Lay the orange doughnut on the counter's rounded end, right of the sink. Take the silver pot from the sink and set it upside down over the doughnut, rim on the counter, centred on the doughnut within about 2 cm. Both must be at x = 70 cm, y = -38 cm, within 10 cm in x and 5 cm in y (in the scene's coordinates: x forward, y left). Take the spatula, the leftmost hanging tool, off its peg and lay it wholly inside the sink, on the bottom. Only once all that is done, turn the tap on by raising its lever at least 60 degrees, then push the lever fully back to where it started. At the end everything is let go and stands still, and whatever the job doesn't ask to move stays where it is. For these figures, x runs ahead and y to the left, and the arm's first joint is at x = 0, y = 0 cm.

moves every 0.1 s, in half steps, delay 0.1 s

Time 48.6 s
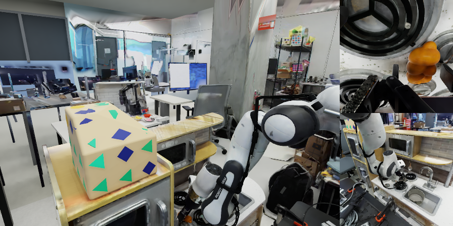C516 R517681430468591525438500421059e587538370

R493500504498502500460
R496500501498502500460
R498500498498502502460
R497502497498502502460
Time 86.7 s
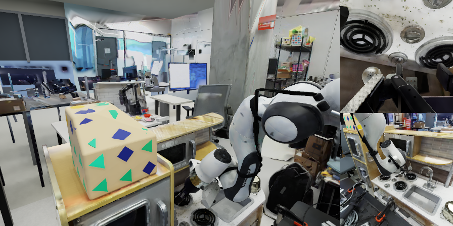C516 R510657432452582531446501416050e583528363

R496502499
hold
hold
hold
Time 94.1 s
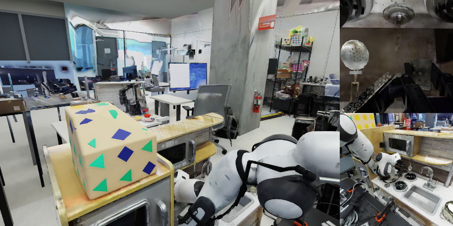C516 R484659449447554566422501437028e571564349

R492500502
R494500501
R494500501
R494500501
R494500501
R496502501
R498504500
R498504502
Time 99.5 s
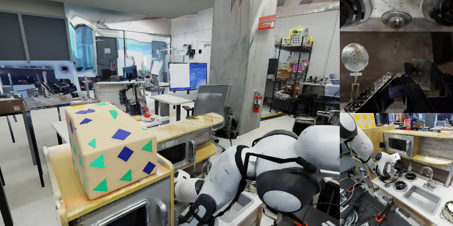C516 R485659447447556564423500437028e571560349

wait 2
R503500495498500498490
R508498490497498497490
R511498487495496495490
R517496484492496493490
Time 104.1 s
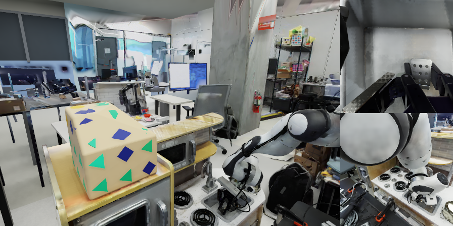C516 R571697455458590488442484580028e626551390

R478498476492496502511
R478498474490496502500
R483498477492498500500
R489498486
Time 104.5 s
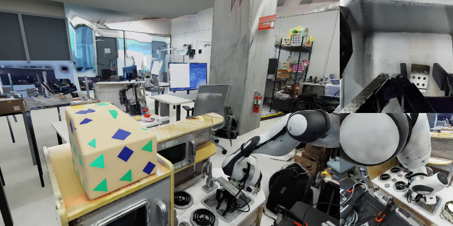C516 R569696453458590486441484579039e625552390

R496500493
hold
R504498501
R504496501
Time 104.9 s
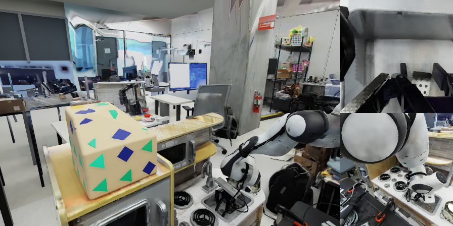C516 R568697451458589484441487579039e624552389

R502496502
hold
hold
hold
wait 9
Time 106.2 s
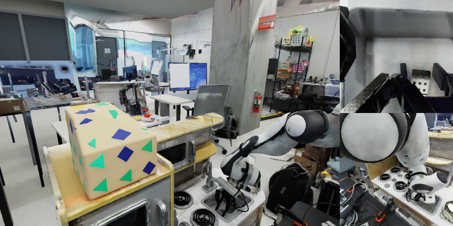C516 R568696452458589484441487580039e624551389

R502454483500498500500
R505410468500494498500
R512382462
R520368461
R532378460502498502500
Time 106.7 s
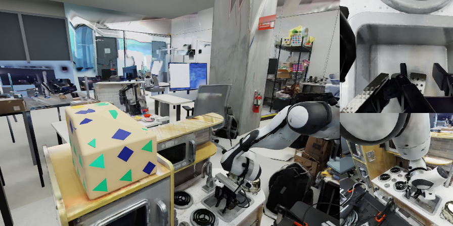C516 R568687450459589483440487579039e624542389

R542392458504498501500
R554408476516498507490
R559420497527496510490
R565420535540494514482
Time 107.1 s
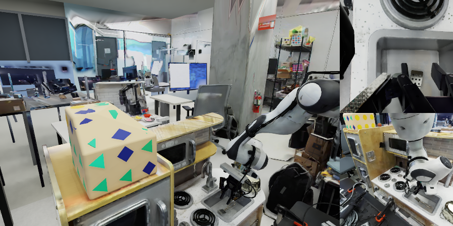C516 R572671447457589484439485578032e629525387

R570416564549494516489
R573408578553494517482
R574402582555494518490
R568410575551494515484
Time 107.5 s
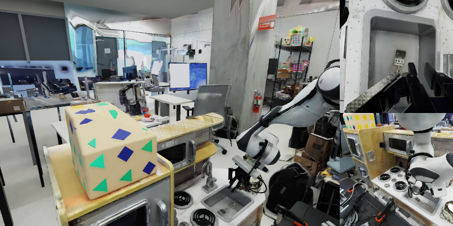C516 R582659456450586502440464571012e643517385

R563418570546494512493
R541446548532496507494
R521470530521498502500e547504492
R504488518514500499500
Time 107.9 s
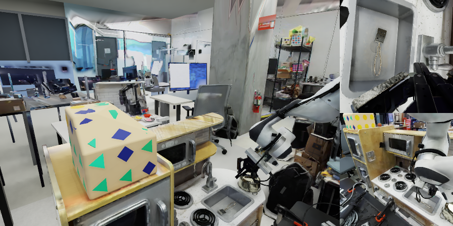C516 R591648464443581516442447562000e658515383

R497496513511500495500
R497500513509500496500
R502500516509500496500
R505502515508502498500
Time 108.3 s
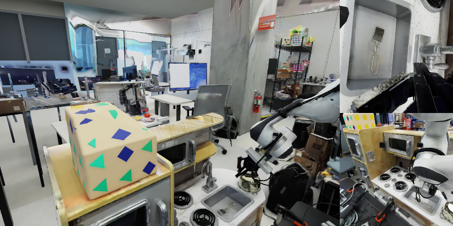C516 R590647464443580518441445560000e660514382

R505502511
R504504507
R503504503
hold
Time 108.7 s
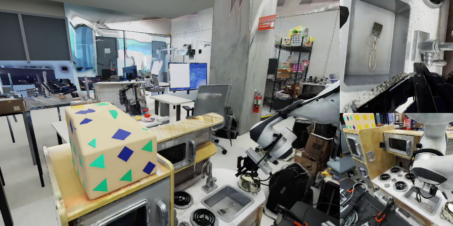C516 R591647466444580520441444559000e661515382

hold
R497498503
R497498503
hold
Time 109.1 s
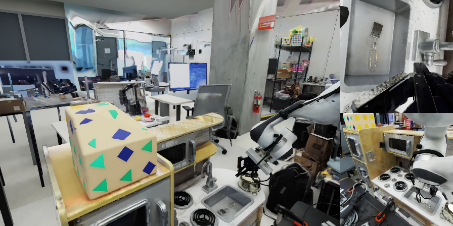C516 R591648466444580520442444559000e661516382

hold
R502504502e494500501
R504514501498500498500e489504505
R508532498494500499500e479510509
R514552497492500500500e467518516
R514568497488500503500e453526521
R510576500489500505500e442534525
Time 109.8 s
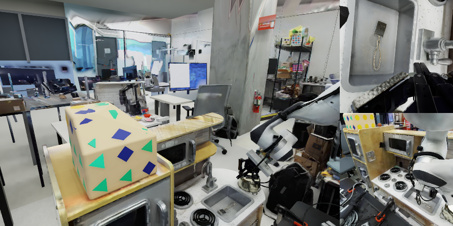C516 R593652465444581519442446561000e660517383

R506578507491500506500e432540527
R502574516495500507500e426544527
R498568527500500508500e419548524
R493558543506500509500e413550521
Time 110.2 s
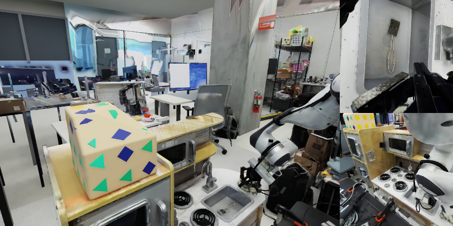C516 R596664464444581516444448564000e652522387

R486546558514498509500e410552518
R478530575521496512500e409552514
R469514589529496512500e408552510
R459498601535494511500e411550505
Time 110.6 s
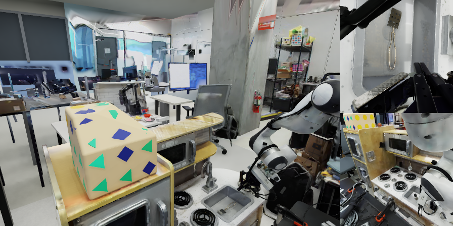C516 R596671469441578520446443562000e641528389

R450482607541492509500e414548501
R442468609543490511500e420546497
R438456606543488511500e425542496
R436450600543488509500e435538494
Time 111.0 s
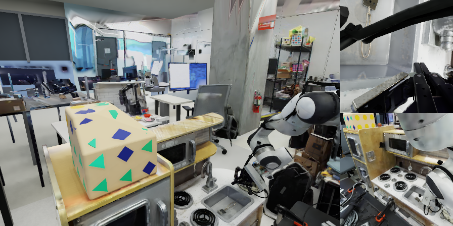C516 R591670482438571532447431550000e630534389

R440450589539488508500e445534494
R444454572534490507500e456528493
R456464553526492507500e468522495
R469476536518494506500e479516497
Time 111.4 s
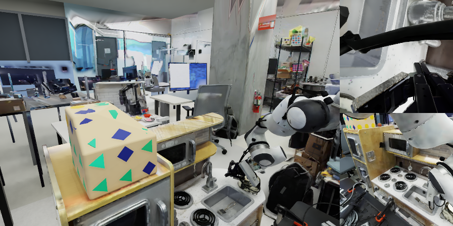C516 R584664493435564540446424536000e623537388

R479482525511496506500
R484484520510498506500
R485484518507498505500
R483482516507498505500
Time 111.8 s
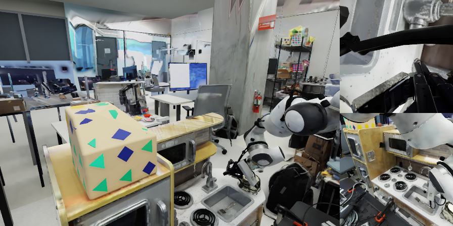C516 R583664495434563542446422533000e621539388

R483482514507496505500
R484486512505498505500
R491492506
R497498503
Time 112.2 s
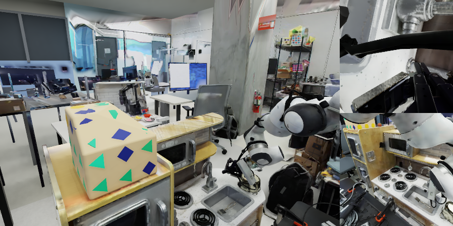C516 R581662496433561543447420530000e620539388

hold
hold
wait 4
R484510510502500500500
R468520521
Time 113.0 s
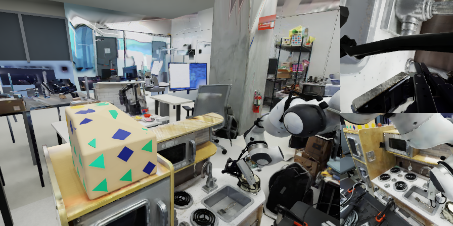C516 R581662497432560543448420530000e620540388

R453534529
R444546533
R444552533
R450554534500504498500
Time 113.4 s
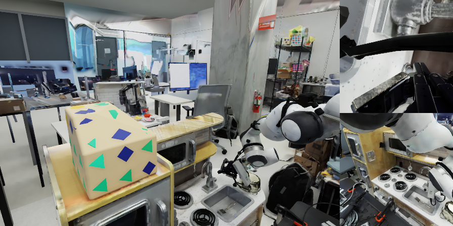C516 R574664499431558542448419527000e618546388

R454550535
R458546534
R472542531495506495500
R483540524492506492500
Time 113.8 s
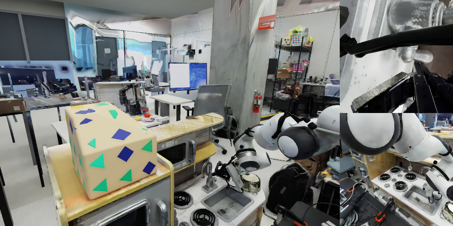C516 R567670502430557543449418526000e616558387

R479526509492504493500
R474510502494504493500
R479492497491504496500
R485476495485504497500
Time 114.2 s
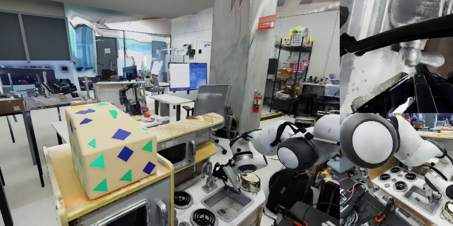C516 R565673504431558543449419528000e616565385

R493470489479502498500
R500464484473502500500
R507462474468500503500
R511464467464500504500
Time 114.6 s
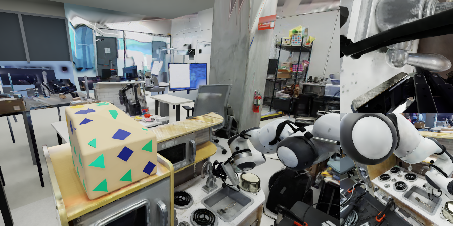C516 R563670504431560540450420534000e615563385

R516474462464498502500
R518484459463498500500
R515490464471500498500
R512492471479500498500
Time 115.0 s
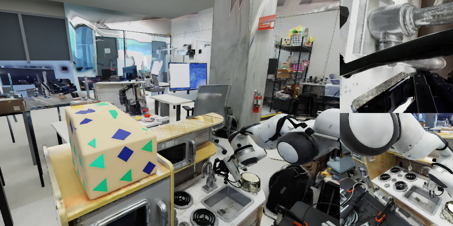C516 R564667502429563531452424544000e616559386

R509494475487500497500
R507496478489500496500
R506494480489500496500
R506494480491500498500
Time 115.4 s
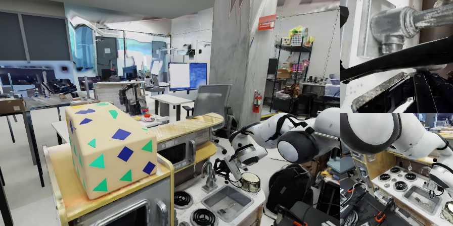C516 R565667501429564529452426547000e616558386

R504492483491500498500
R503496485494500499500
R502500489
R498504492
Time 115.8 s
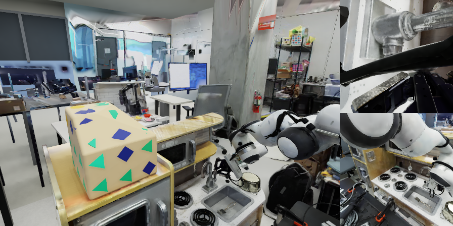C516 R566666499430566526451428549000e615555387

R499506496
R498506498
R496506501
R496504501
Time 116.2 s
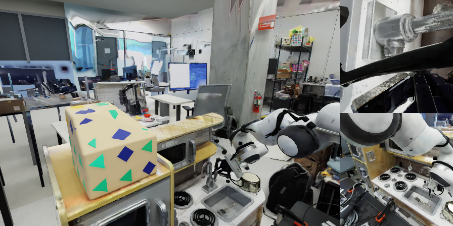C516 R566666499430566526451428550000e615554387

R496504501
R496504501
R496504501
R496504501
R496504501
R496504501
R496504501
R496504517504498499500
R493504534506496501500
R526494533500502500500
R564486531493508497500
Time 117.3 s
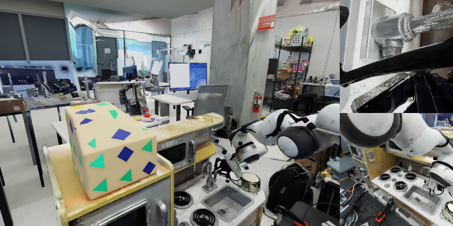C516 R565666499429566526451428549000e616555387

R586476510491510498500
R595466493491508498500
R582462474496504501500
R569458458
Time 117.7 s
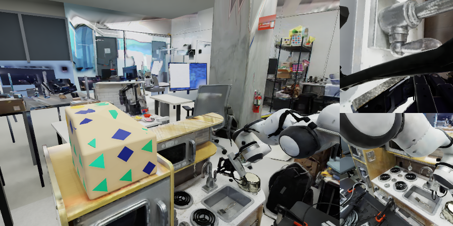C516 R573666500431567526452430553000e618554387

R556462447504502501500
R550464438509506502500
R542468441511508504500
R542472448513510501500
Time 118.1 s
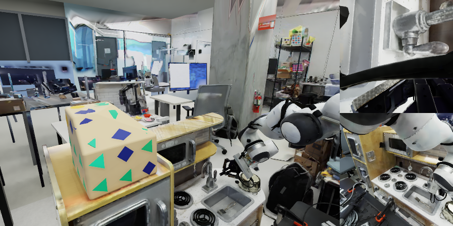C516 R578664492430567525452430553000e618544388

R523478464515510501500
R505484478514510499500
R488480503514510497500
R481476525514508497500
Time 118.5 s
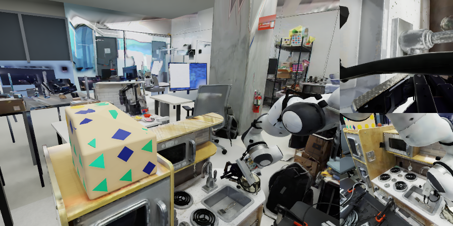C516 R575664485428563528455426551000e617537387

R485472544511508495500
R495472559511508493500
R499478568509510494500
R502486573507510494500
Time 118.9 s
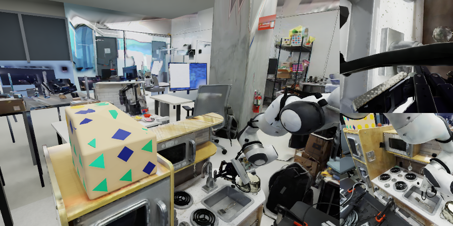C516 R568661486427562529455425548000e615537386

R503498567503510493500
R506510562500510492500
R507520558500510492500
R507524560502508491500
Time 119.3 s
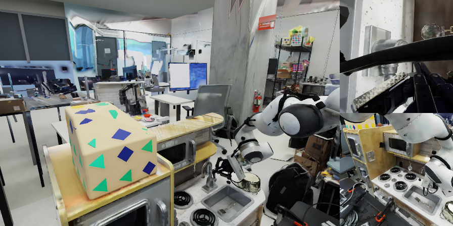C516 R564659491427561530456424548000e614539386

R509528557502508491500
R511528557502508491500
R514528554502508491500
R518526551504508491500
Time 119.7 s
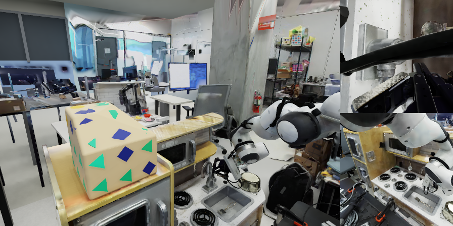C516 R561662494427562529456425550000e613545386

R519524549504508491500
R521520547504506491500
R524518544504506491500
R528518541504508491500
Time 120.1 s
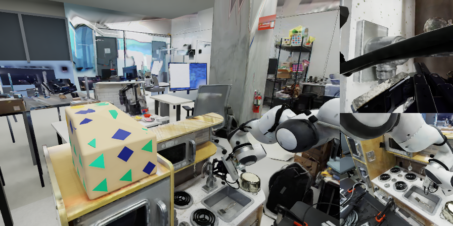C516 R559664495427562529456425550000e613550386

R529512539504508491500
R531508538504508491500
R531504536504508491500
R528502533504506491500
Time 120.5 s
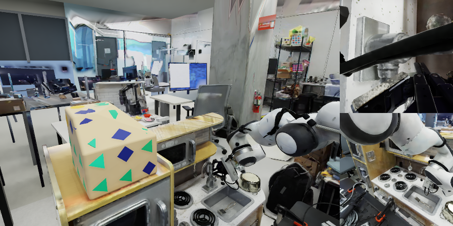C516 R559666496428562530456425550000e613553386

R527502531504506491500
R527504529505506493500
R522504524503504493500
R516506515
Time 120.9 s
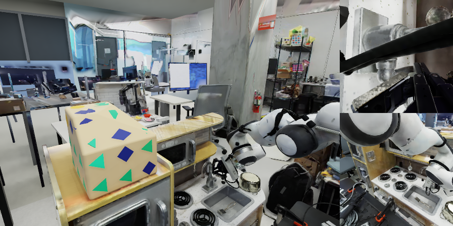C516 R561666499429563531456426550000e613554386

R508506507
hold
hold
R497500497
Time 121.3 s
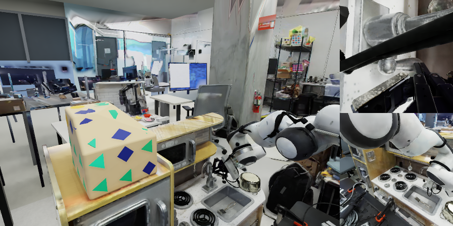C516 R563666501431565533455426550000e613556386

R497500497
R497500497
R497500497
R497500497
R497500497
R497500497
R497500497
R520472477494504499500
R542444458489508498500
R561432431489506496514
R573420414492506493505
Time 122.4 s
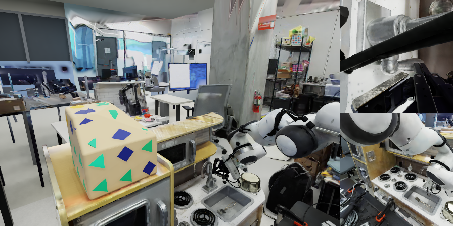C516 R565666499432566532455428552002e613552386

R585418401496502491511
R588420390499500488500
R591422385501500487515
R591422385503500487508
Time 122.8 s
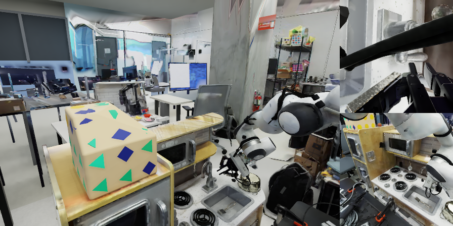C516 R575659490436571531451432555016e613534385

R585422395506500489519
R577422405506500490513
R564424418507500494527
R551426427508500498518
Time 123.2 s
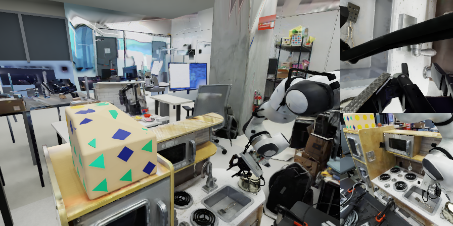C516 R587652479441575530446436555036e614518381

R543428435508500500533
R538430438506500501524
R530440452508498500530
R525448464509498502521
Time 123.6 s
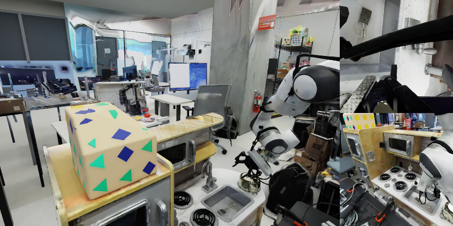C516 R593646471443576531445436554068e616509377

R517460474509498502512
R510468481507498503500
R507472486507500503500
R504474489507500503500
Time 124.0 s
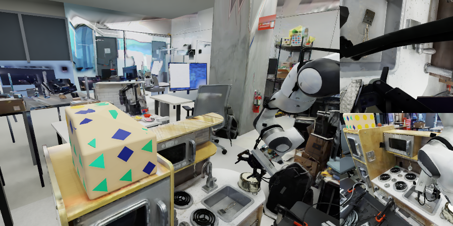C516 R595643469443576531444436553085e617505375

R504474491507500503500
R504474491507500503500
R505476493505500503500
R503482495
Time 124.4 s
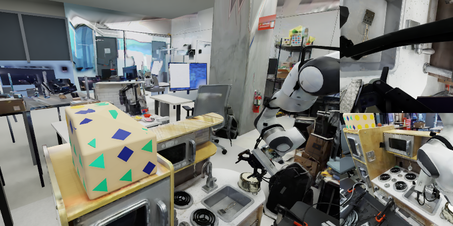C516 R596642468443575532444436552085e617504375

R502488498
hold
hold
R498506502
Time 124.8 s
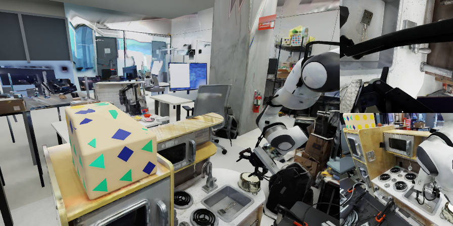C516 R596639467442575533445435552085e618501373

R498506502
R498504502
R499504504
R499504504
R499504504
R499506504
R501506504
R501506504
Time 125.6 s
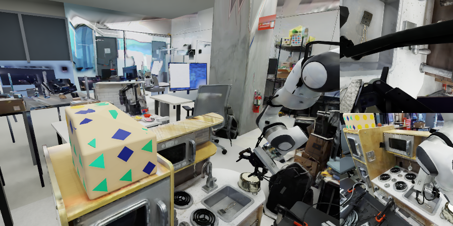C516 R596639467442575533445434551085e618501373

R501504506
R501502506
R499500506
R499500504
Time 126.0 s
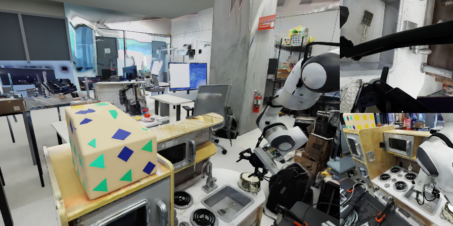C516 R596640467442575533445434552085e618502374

hold
hold
hold
hold
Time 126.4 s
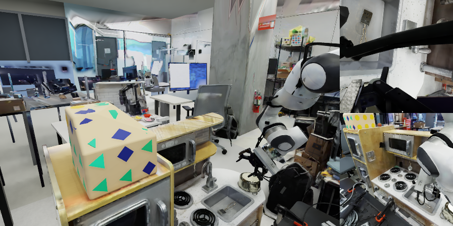C516 R596640468442574533445434551085e618502374

hold
hold
hold
hold
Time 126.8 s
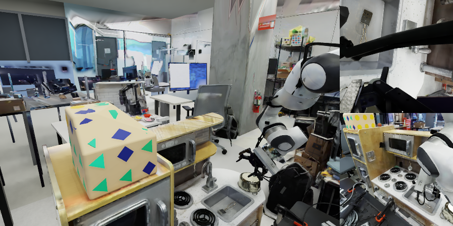C516 R596640468442574533445434551085e618502374

hold
hold
hold
hold
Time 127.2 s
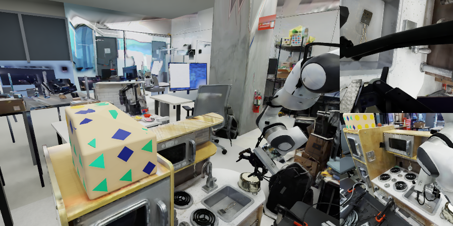C516 R596640468442574533445434551085e618502374

hold
hold
